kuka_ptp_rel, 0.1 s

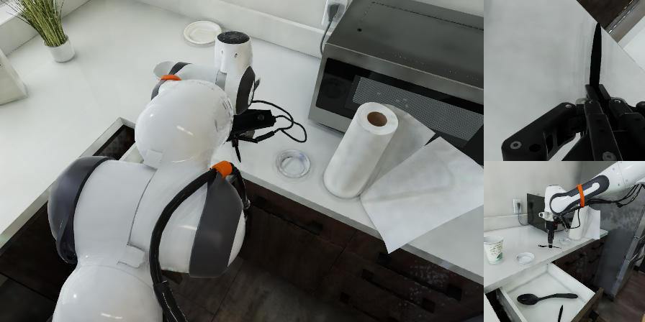R joints 11 34 10 -88 -7 122 -25, 660 221 40, -2 -1 -100, -73 68 1, 7. Camera 149 -121 799, 50 31 -81, 53 -85 0

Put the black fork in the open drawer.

PTP_REL {A1 0.67, A2 -2.41, A3 0.83, A4 -4.09, A5 -0.09, A6 1.63, A7 0.50}
GRIP(0.0)
